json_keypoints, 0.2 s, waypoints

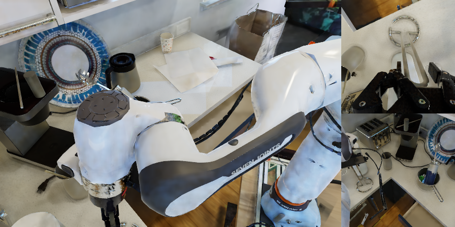R 495 359 270, 13 11 -99, -61 79 1, 56. Camera 295 501 824, 22 -65 -72, -95 -32 0
{"arm": {"points": [479.2, 345.4, 388.3, 518.4, 328.3, 269.9, 471.5, 388.7, 270.3]}}

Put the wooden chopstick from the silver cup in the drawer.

{"arm": {"points": [479.7, 344.5, 394.6, 518.7, 327.1, 276.2, 472.1, 387.2, 276.4]}}
